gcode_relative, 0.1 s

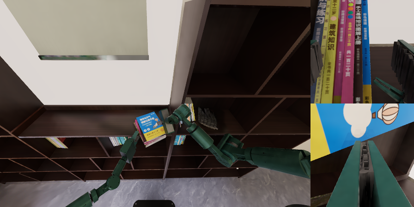R 566 -62 485, 59 11 -80, 75 29 60, 0. L 479 126 440, 94 -33 0, 0 -1 100, 60. Base. Camera 57 -2 1117, 75 0 -66, 0 -100 1

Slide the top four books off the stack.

T1 G91 G1 X0.0 Y0.1 Z-1.5
T2 G91 G1 X0.0 Y0.0 Z0.0 A0.0 B0.0 C0.0 S58.0
